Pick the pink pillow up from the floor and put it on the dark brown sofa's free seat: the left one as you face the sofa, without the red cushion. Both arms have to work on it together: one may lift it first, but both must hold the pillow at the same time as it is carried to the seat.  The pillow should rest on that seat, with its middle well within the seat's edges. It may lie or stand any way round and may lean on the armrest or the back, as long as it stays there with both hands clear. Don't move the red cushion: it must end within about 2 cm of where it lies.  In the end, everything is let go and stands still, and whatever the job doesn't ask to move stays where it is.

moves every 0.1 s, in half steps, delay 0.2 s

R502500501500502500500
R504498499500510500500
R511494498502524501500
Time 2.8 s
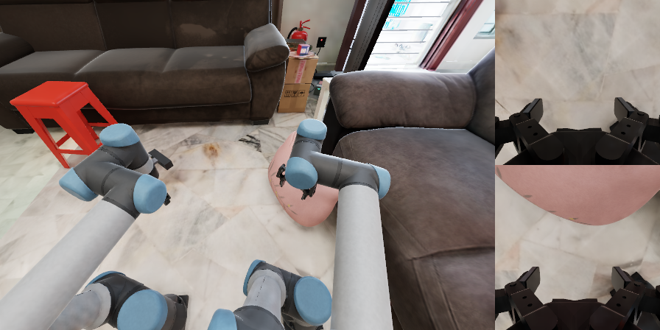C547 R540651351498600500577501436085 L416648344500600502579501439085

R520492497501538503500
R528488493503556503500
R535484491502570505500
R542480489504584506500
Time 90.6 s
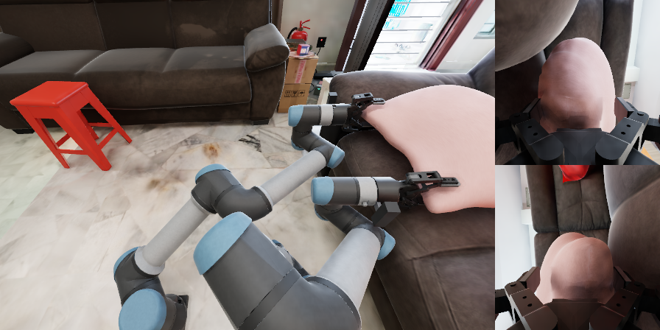C547 R620596312598485486516598507084 L614592393599491489491400497085

R467516490501496504500 L458512504
R465518492501496504500 L454510503
R469516493501496504500 L457508502
R467516492501496504500 L455506501
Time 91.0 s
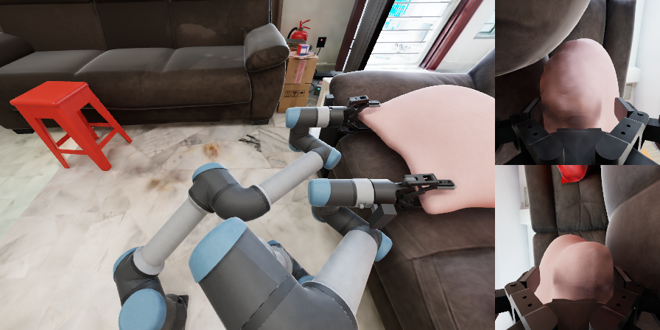C547 R617597311598486487515599507084 L611594394599492490491400497085

R467516492501496504500 L455506501
R467516492501496504500 L455506501
R467516492501496504500 L455506501
R469516493501496504500 L458506500
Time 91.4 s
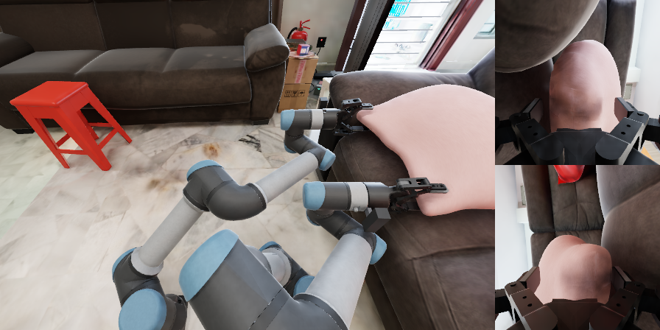C547 R612600310599488488513599508084 L605597394599492490491400497085

R471514492 L460504500
R477512494 L466502501
R479510495501496503500 L470500500499500497500
R480510495 L472498501
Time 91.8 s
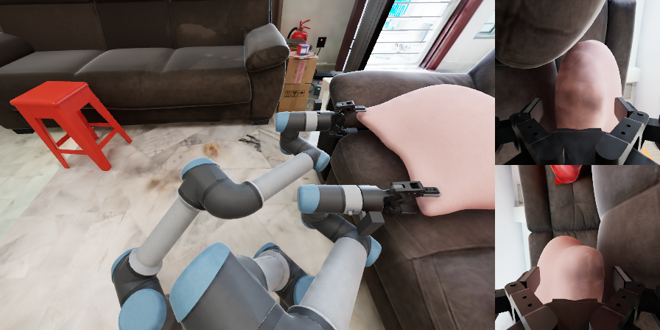C547 R609601309599489489511599508084 L602599394599492490491400497085

R480508495 L473498499
R482508496501498503500 L475496499
R484508498 L475496499
R484508498499498504500 L477496500
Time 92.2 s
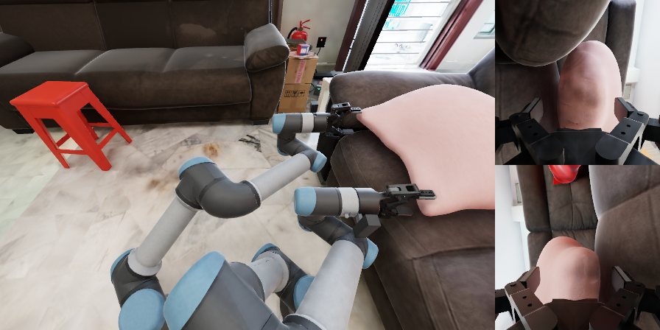C547 R607602308599490490511599509084 L599601395599491490491400498085

R485506499 L478494501
R486506497 L479494499
R488504498 L481494500
R490504499 L482492498
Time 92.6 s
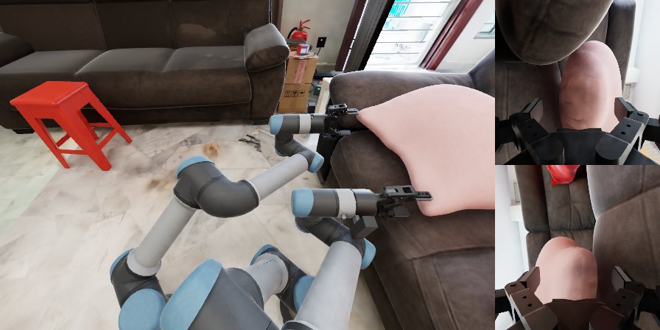C547 R606603308599491491509599508084 L597602395599491490491400498085

R490504499502498501500 L484492498
R490504499 L485492499
R492504499 L485490499
R492504499 L485490499
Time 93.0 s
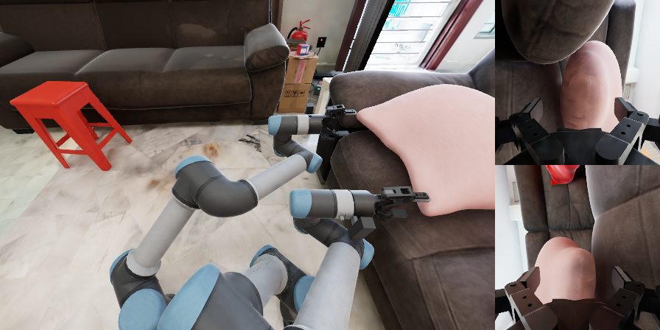C547 R604604308599492491509599509084 L596603395599491490491400498085

R492504499 L485490499
R492502499499498502500 L485490499
R492502499 L487490500
R492502499 L487490500
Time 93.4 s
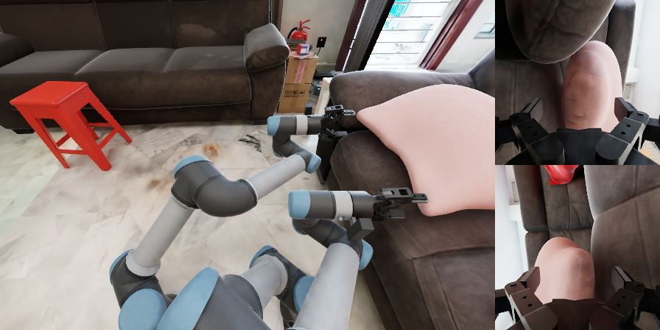C547 R604604308599492491509599509084 L595603395599491490491400498085

R492502499 L487490500
R492502499 L487490500
R492504499 L485490499
R494502498 L488490498
